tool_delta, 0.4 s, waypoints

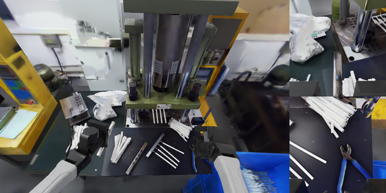R 303 721 275, -1 87 49, 100 1 2, 27. L -189 709 362, 21 50 84, 97 1 -25, 11. Camera 909, 2 72 69, 100 -3 0

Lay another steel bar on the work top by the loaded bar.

R500500500500500500499 L481590491482497508489
